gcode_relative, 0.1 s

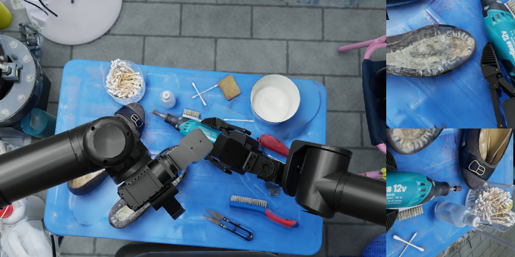R 343 -36 24, 48 61 -63, 85 -49 18, 45. L 223 65 107, 0 0 -100, -82 -58 0, 94. Camera 171 -3 1089, 17 -1 -98, -7 -100 0

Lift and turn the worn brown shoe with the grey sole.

T1 G91 G1 X0.0 Y0.0 Z0.0 A0.0 B0.0 C0.0 S0.0
